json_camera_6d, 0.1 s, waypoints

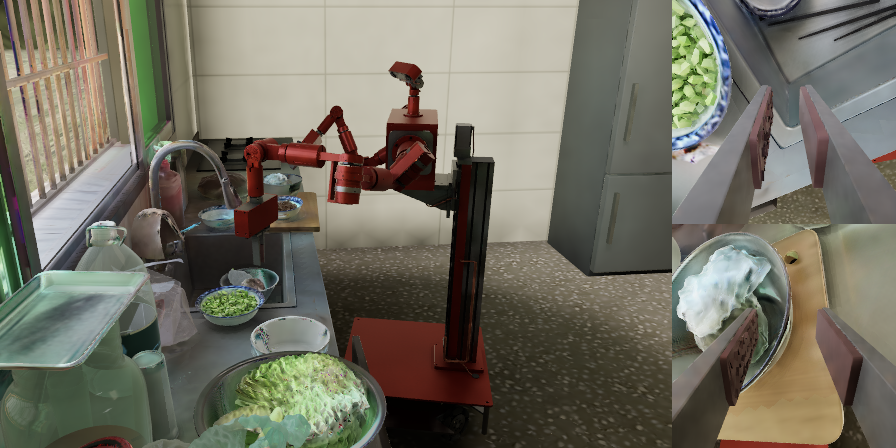R -185 -252 2561, -62 78 -2, 4 5 100, 35. L -215 98 1657, 0 94 34, 39 -31 87, 15. Base. Head 31 46. Camera 784, 0 -94 -34
{"right": {"position": [-0.185, -0.252, 2.561], "rotation": [-0.780, -0.622, 0.061, 0.037, 0.051, 0.998], "gripper": 0.035}, "left": {"position": [-0.215, 0.098, 1.657], "rotation": [-0.921, -0.130, 0.366, 0.389, -0.313, 0.866], "gripper": 0.015}, "base": [0.000, 0.000, 0.000], "head": [0.548, 0.799]}

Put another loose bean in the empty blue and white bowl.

{"right": {"position": [-0.185, -0.252, 2.561], "rotation": [-0.777, -0.626, 0.067, 0.041, 0.056, 0.998], "gripper": 0.034}, "left": {"position": [-0.229, 0.144, 1.563], "rotation": [-0.821, -0.194, 0.537, 0.571, -0.279, 0.772], "gripper": 0.015}, "base": [0.000, 0.000, 0.000], "head": [0.548, 0.796]}
